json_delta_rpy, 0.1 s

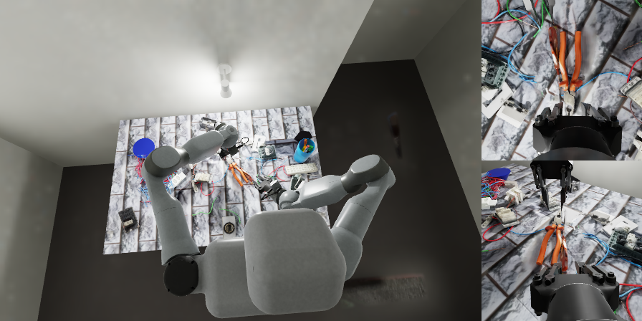R 406 -46 52, 56 43 -71, 61 -79 0, 29. L 530 87 66, 0 0 -100, -50 87 1, 38. Camera 53 41 1354, 33 -1 -94, -7 -100 -1

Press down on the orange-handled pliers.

{"right": {"grip": 0.34}, "left": {"position": {"x": -0.5, "y": -0.1, "z": -0.8}}}
